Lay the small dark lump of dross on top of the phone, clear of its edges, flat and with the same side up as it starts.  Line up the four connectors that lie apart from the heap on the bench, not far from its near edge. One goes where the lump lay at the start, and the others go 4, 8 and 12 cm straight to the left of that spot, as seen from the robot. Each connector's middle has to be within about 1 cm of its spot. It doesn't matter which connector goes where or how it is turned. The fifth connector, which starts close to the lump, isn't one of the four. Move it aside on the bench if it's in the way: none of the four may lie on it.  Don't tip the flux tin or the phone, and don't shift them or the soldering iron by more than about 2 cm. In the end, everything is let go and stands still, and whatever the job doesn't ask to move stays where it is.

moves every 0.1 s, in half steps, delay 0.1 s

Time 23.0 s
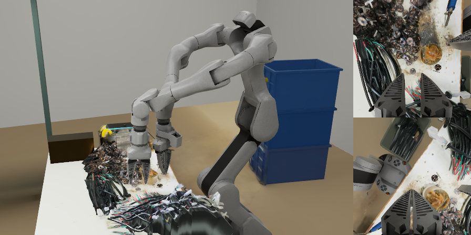C520 R488718659500600501435500424002e506604737 L460713627494600497598506516054e537582630

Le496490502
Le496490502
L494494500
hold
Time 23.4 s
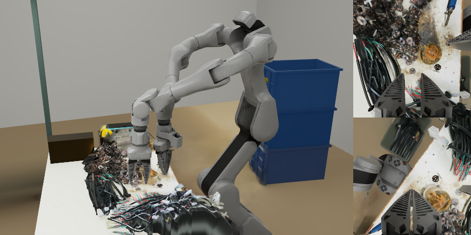C520 R488718659500600501435500424002e506604737 L460712627494600497598507517054e536581630

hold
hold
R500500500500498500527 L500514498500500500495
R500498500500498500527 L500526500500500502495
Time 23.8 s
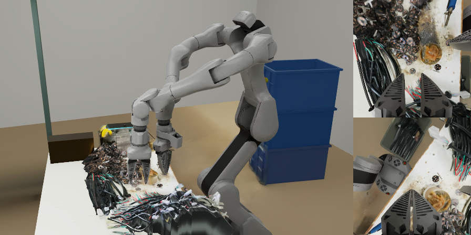C520 R488718659500600500436500424013e506604737 L460713627494600497598507516053e536582630

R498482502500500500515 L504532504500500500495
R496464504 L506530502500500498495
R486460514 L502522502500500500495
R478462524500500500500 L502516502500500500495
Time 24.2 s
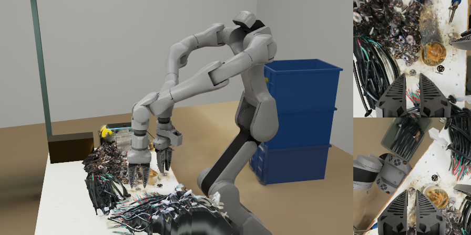C520 R488714661499600501436500423027e502601740 L460718627493600497598507517045e535584632

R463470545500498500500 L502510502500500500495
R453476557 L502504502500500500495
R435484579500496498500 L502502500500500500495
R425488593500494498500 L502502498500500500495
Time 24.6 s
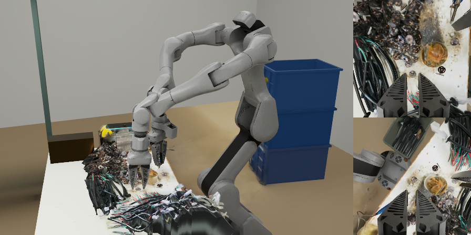C520 R479710672500600501439501421027e494595750 L460719628493600497598507516037e535585632

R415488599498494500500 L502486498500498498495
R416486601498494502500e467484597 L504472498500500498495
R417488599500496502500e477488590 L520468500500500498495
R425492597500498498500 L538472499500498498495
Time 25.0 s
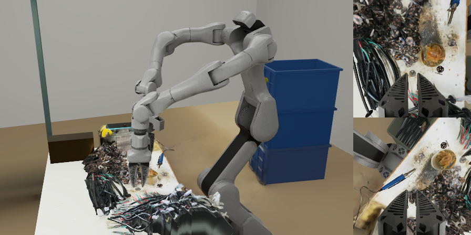C520 R463709692499600501442500418027e488591767 L461715628494600497599507515029e537582629

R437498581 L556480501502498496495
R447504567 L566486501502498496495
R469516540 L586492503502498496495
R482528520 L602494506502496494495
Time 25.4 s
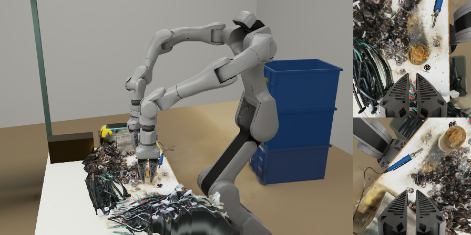C520 R452710706499600501443500418027e486591776 L474712630496600498599504515021e545577620

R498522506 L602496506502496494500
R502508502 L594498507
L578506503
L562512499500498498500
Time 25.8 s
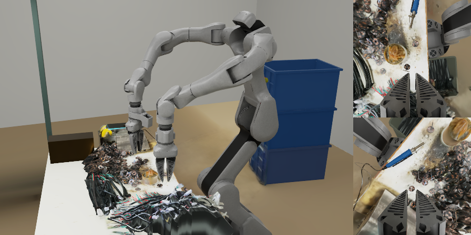C520 R452713707499600501443500418027e487592777 L493713633499600500599501516018e554575612

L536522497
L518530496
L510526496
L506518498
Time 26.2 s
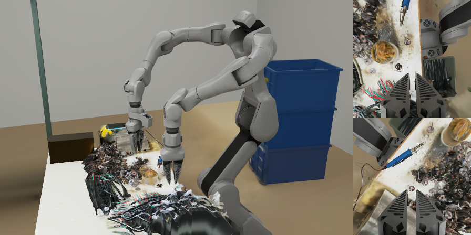C520 R452713706499600501443500418027e487592777 L498717632500600500599500517018e558576610

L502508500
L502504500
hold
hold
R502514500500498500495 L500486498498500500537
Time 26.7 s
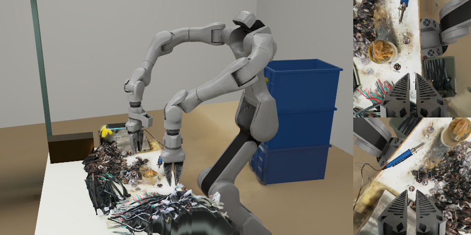C520 R452713706499600501443500418027e487593776 L498718632500600499599500517018e557576610

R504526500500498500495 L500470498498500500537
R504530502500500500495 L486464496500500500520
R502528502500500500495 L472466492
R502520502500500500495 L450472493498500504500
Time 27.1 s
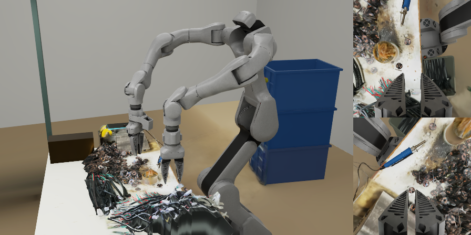C520 R452718706499600500443500418019e487595776 L495712631500600499599501517054e556575611

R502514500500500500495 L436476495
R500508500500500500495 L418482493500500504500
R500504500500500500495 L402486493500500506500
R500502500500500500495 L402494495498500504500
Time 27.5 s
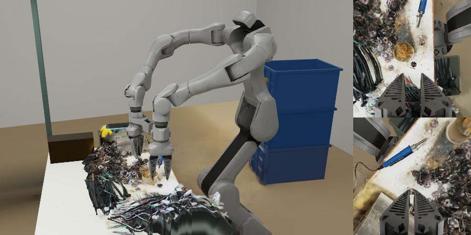C520 R452719706499600501443500418013e488596775 L481709629496600497598505517054e551574615

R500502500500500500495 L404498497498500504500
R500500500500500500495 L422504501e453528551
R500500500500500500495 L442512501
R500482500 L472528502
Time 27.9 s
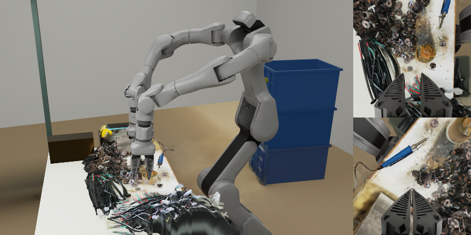C520 R452719706499600501443500418002e488596775 L461709627492600496598508517054e540578625

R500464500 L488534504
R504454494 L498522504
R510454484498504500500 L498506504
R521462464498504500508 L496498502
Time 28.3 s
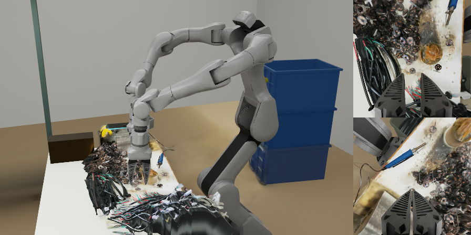C520 R453714706499600501444500417002e487593776 L460713627493600496598507517054e537582629

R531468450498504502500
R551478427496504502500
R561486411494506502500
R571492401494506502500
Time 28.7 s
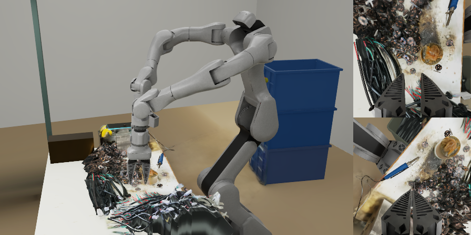C520 R462708692497600498441497419002e487592769 L460713627493600496598507517054e537582629

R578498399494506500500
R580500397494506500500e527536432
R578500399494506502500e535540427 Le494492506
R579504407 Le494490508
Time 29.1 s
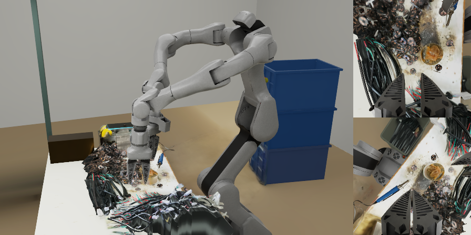C520 R474708674495600494438493422002e491595758 L460713627493600497598507517054e537582629

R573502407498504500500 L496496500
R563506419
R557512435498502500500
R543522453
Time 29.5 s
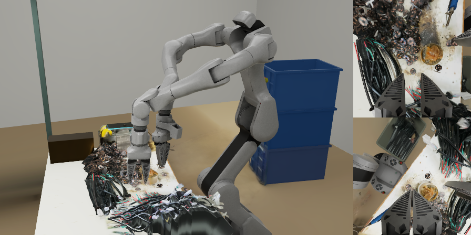C520 R488710656494600493437491423002e500601743 L459713627493600496598508517054e536581630

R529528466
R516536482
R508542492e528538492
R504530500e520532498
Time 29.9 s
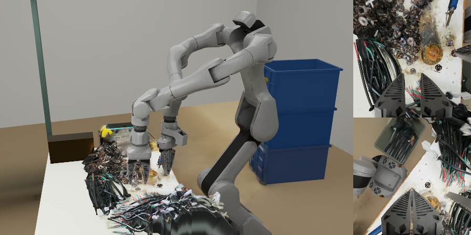C520 R491715652493599492437490423002e505605738 L460713627493600497598507517054e536581630

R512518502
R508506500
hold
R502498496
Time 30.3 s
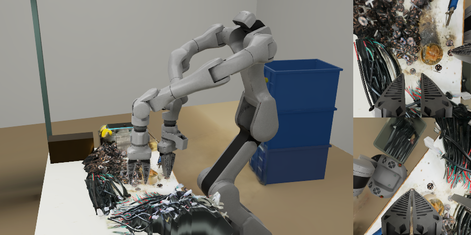C520 R491719652494600493437490423002e508609738 L460713627493600497598507517054e536581630

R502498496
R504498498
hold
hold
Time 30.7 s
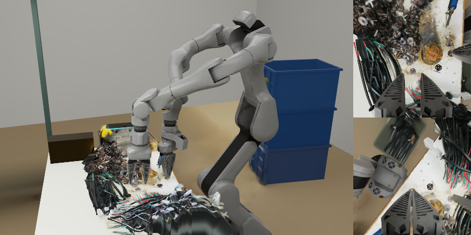C520 R492718652494600492437490423002e508609738 L460713627493600497598507517054e536581630

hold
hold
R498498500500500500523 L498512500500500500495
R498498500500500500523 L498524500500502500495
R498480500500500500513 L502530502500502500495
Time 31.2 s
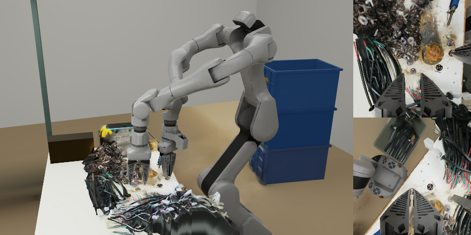C520 R492718652494600492437491423021e507609738 L459715627493600497598508517050e536582631

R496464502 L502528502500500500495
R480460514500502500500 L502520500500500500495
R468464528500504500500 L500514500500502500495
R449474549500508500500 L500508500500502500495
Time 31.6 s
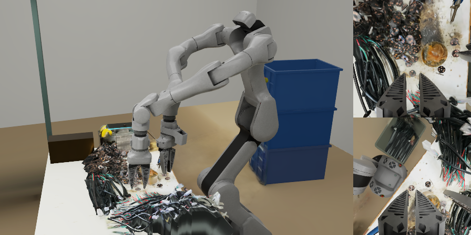C520 R490713653494600492437490423023e504606741 L460719627493600497598508517044e535584632

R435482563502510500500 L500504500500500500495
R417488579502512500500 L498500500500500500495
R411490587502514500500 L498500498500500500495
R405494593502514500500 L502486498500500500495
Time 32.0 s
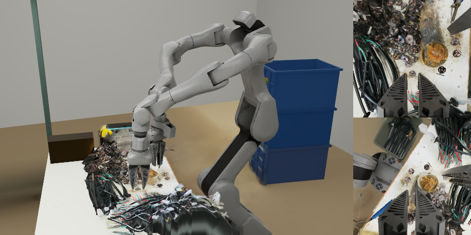C520 R474709668493600494430491429023e495602753 L460719627493600497598508517035e535584632

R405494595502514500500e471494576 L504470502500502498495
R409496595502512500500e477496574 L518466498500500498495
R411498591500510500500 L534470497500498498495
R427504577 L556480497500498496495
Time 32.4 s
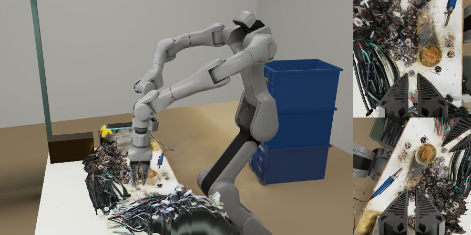C520 R456708686493600495425491435023e490601766 L463714629494600497599506516027e538580628

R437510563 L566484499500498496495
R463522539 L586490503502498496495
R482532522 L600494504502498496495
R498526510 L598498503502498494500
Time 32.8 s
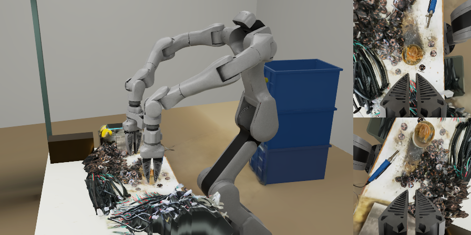C520 R447711695493600495424491436023e489601772 L480712631497600498599503516019e547576618

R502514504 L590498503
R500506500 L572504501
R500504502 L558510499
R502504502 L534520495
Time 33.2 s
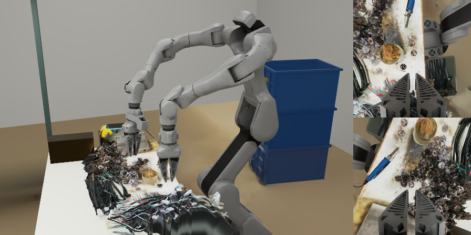C520 R447712695493600495424491436023e490602772 L496714633499600499599501516018e555574611

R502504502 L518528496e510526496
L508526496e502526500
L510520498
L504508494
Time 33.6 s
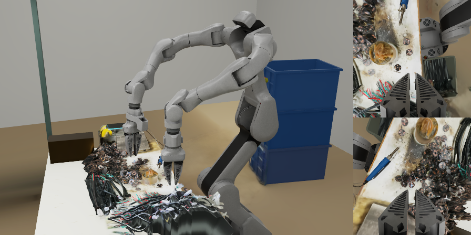C520 R447713695493600495424491436023e490602772 L498718633499600499599501516018e558577610

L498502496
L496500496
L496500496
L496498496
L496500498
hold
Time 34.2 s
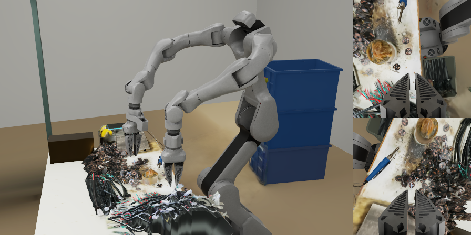C520 R447713695493600495424491435023e490602772 L498718632499600499599501516018e558577610

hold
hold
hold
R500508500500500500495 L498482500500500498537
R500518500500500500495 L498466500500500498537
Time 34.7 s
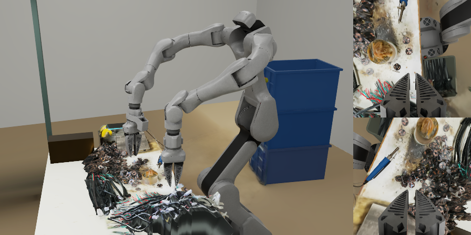C520 R447713695493600495424491435022e490602772 L498717632500600499599500516035e557577610

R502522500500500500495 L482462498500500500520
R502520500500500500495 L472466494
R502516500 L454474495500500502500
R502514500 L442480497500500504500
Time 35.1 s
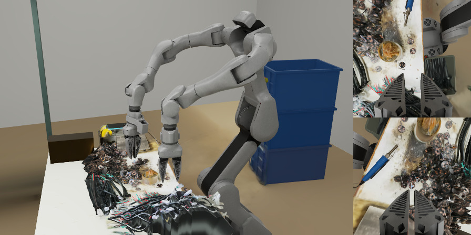C520 R447717695492600495424491436014e491604771 L492711631499600498599502517054e555574611

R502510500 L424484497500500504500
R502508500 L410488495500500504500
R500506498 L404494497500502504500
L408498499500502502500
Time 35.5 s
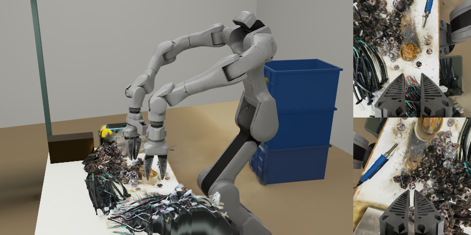C520 R447718695493600495424491436014e491605771 L473708628494600497598506517054e547575618

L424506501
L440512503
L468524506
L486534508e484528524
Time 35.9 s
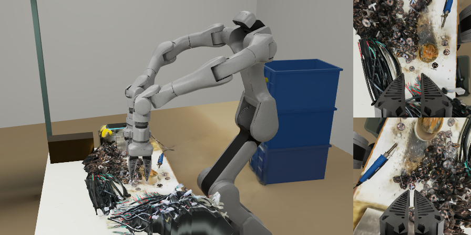C520 R447718695493600495424491435014e491605771 L461709627493600497598507517054e538578627

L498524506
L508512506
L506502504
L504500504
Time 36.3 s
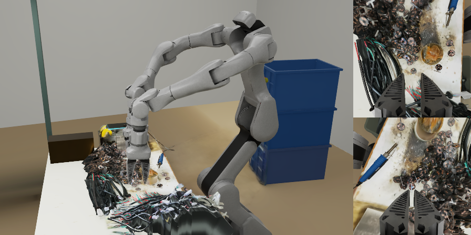C520 R447718695493600495424491435014e491605771 L459712627494600497598507517054e536582630

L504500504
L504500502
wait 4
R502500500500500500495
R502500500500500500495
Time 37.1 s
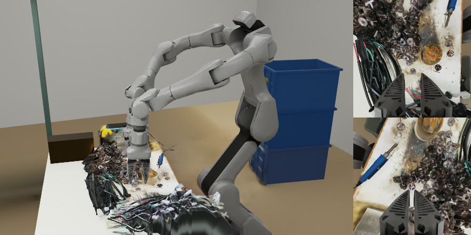C520 R447718695493600495424491435011e491605771 L460713628494600497598506516054e536582630

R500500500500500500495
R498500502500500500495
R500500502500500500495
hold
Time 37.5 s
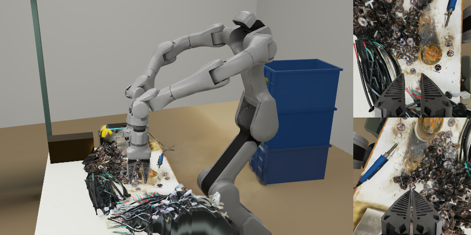C520 R447719695493600495424491435002e491605771 L460713628494600497598506516054e536582630

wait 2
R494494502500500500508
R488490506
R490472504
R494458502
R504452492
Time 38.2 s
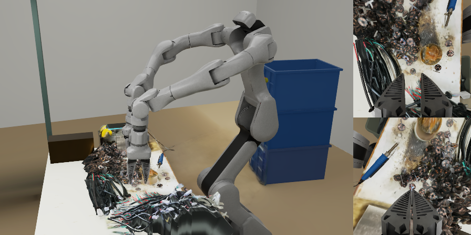C520 R446715696493600495425491435002e490603772 L460713628494600497598506516054e536582630

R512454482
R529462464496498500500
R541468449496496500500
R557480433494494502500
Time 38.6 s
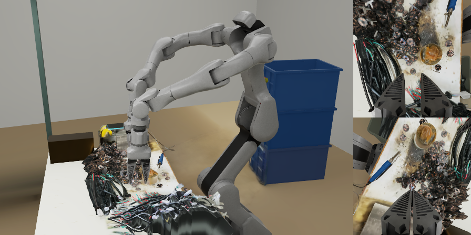C520 R451708691492600495426490434002e489600770 L460713628494600497598506516054e536582630

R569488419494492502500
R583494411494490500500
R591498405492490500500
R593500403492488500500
